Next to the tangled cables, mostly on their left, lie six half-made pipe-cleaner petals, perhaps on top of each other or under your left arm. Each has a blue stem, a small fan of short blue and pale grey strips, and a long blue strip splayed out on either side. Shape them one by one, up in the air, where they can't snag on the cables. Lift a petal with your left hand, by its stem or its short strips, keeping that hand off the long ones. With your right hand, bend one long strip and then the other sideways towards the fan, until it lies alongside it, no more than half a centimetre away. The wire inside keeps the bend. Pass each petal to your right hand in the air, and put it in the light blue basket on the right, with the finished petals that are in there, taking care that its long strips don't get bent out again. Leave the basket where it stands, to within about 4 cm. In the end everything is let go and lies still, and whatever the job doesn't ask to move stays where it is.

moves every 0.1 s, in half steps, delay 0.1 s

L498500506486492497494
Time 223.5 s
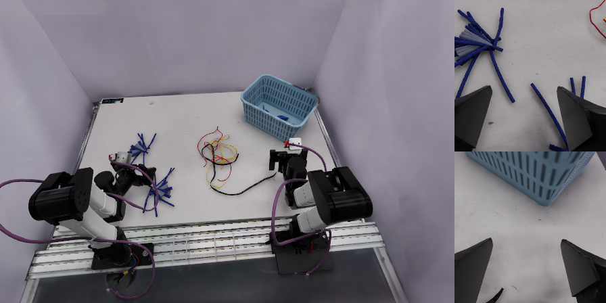C556 R559699386502522598600492500086 L415701374527520594596485476086

L497500514474484494494
L494494522465476491490
L494490528459472489494
L490512519449468486490
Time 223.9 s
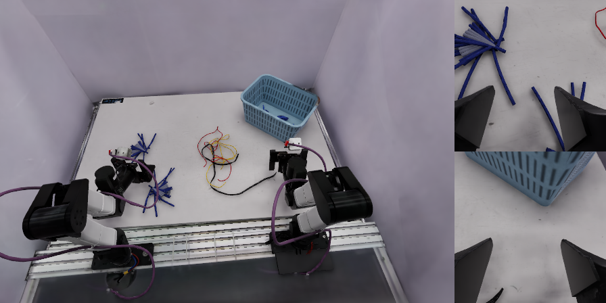C556 R559699386502522598600492500086 L415698376522527594597482482077

L489528509441466485494
L490528505441466485490
L492520505443466485494
L492508505447466486491
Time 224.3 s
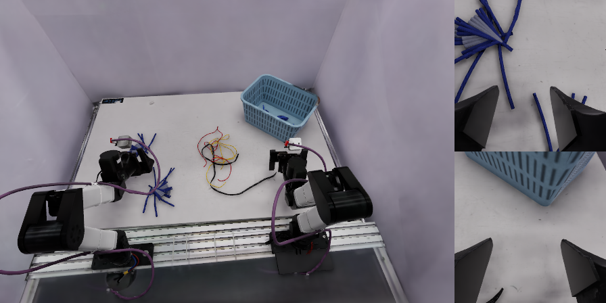C556 R559699386502522598600492500086 L414700379513545588597475498068

L492508505447466486495
L494514501447466486491
L494518500445466487494
L496516498445466487491
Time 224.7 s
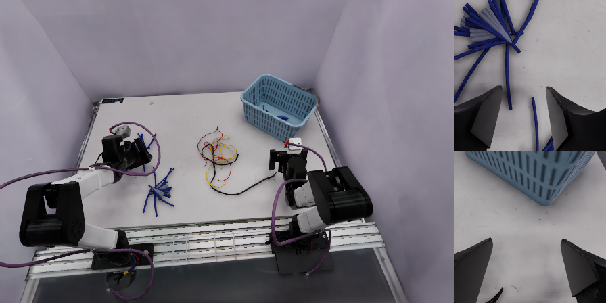C556 R559699386502522598600492500086 L412699383503565576594471521056

L498510500447466488494
L498506498449466488491
L498506496449466488494
L499504494447466490491
